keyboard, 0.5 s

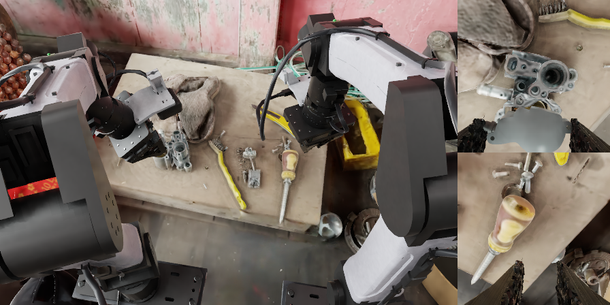R 147 617 373, 0 100 -1, 93 0 36, 25. L -140 612 382, 40 89 22, 49 0 -87, 57. Camera 701, 0 87 50, 100 0 0

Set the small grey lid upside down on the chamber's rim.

R> x1 L> d1 f6 x4
